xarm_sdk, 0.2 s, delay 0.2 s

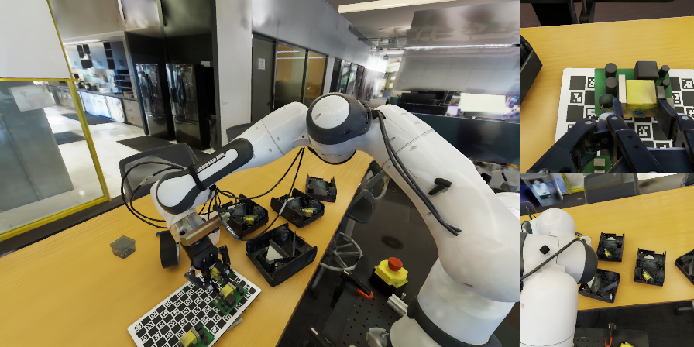R 450 221 62, -72 -6 -69, -6 100 -2, 35. Camera 117 462 603, 59 -68 -42, -74 -67 4
arm.set_servo_cartesian([450.2, 221.1, 62.3, -178.1, -46.1, -178.1])
arm.set_gripper_position(351)

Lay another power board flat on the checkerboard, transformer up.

arm.set_servo_cartesian([444.1, 233.4, 43.7, -179.0, -49.3, -178.2])
arm.set_gripper_position(0)
